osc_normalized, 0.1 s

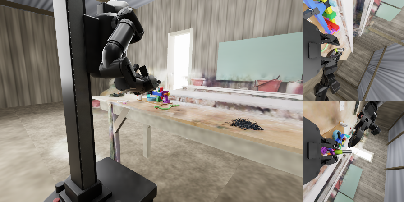R 373 -119 177, 92 40 -3, 37 -83 42, 19. L 387 -58 212, 18 -98 -2, -86 -16 49, 38. Camera -577 -840 258, 76 62 -18, 63 -77 0

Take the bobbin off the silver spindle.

[0.000, 0.000, 0.000, 0.000, 0.000, 0.000, 0.89, 0.004, -0.009, 0.004, -0.003, 0.000, -0.003, 0.17]
